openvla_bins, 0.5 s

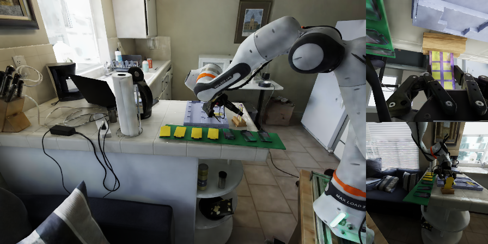R 304 -53 977, 82 49 31, -13 -37 92, 48. Camera 460, 1 -89 -45

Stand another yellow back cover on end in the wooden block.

129 128 126 137 127 129 22
